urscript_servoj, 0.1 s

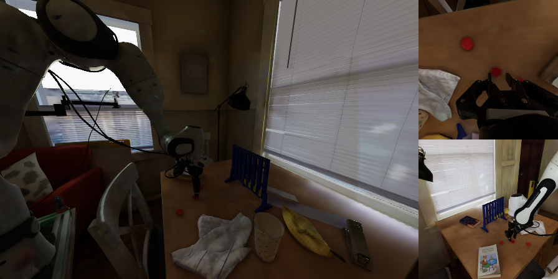R joints -5 29 -3 -127 4 156 22, 542 -66 34, 0 2 -100, 53 85 2, 46. Camera 196 -511 453, 69 69 -24, 71 -71 0
servoj([-0.0790, 0.4995, -0.0452, -2.2152, 0.0768, 2.7294, 0.3872])
rq_move(122)

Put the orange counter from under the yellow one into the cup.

servoj([-0.0561, 0.5160, -0.0636, -2.2266, 0.0610, 2.7543, 0.4151])
rq_move(123)
